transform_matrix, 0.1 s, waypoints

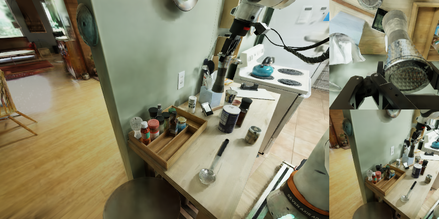R 491 -164 369, 21 9 -97, -23 97 3, 65. Camera 109 481 535, 67 -49 -57, -59 -81 0
matrix: -0.949 -0.232 0.214 0.491 -0.219 0.972 0.086 -0.164 -0.228 0.035 -0.973 0.369; gripper: 0.065

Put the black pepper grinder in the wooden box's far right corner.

matrix: -0.944 -0.210 0.254 0.512 -0.205 0.978 0.047 -0.115 -0.258 -0.008 -0.966 0.350; gripper: 0.024
